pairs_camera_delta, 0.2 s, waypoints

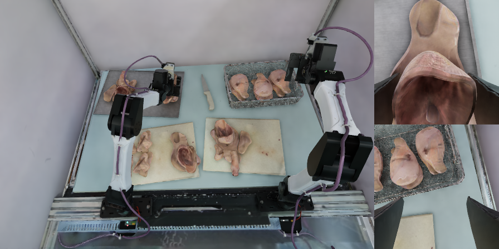R 438 -191 883, 19 -39 90, 98 13 -15, 83. L -91 -191 1191, 18 -42 89, 98 17 -12, 83. Camera 931, -6 -53 -85

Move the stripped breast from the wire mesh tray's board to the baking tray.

R: position x=+0 y=-1 z=-1 rotation rx=-0.5 ry=-0.2 rz=-0.5 grip=+1 | L: position x=-6 y=+0 z=-9 rotation rx=-19.1 ry=-3.6 rz=+0.7 grip=+1
